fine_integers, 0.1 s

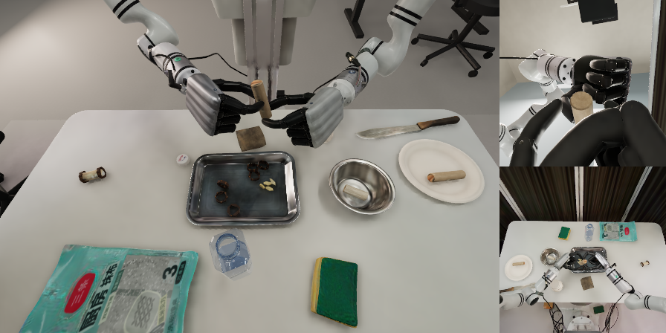R 405 -1 203, -19 95 22, 97 16 18, 20, tips -32 95 116, -51 113 136, -39 71 78, -49 76 61, -64 78 50. L 410 15 174, -19 -97 14, 97 -16 18, 40, tips 22 91 126, 42 127 144, 33 73 79, 47 77 69, 61 81 58. Camera 719 7 469, -53 -6 -84, -5 100 -4
40513,-79,20298,-8200,-12187,-12956,2023,-3225,9488,11553,-5077,11254,13630,-3852,7064,7761,-4903,7554,6105,-6392,7826,4986,41031,1462,17363,12901,8782,-12781,4019,2219,9107,12559,4204,12699,14371,3255,7331,7921,4710,7711,6913,6103,8126,5844

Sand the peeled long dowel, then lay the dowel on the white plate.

40513,-84,20291,-8211,-12184,-12966,0,-3240,9471,11588,-5071,11220,13619,-3852,7064,7760,-4902,7554,6104,-6390,7827,4983,40930,1234,17356,12859,8821,-12857,0,1921,9543,11854,4161,11587,14106,3255,7331,7921,4705,7712,6905,6102,8127,5844
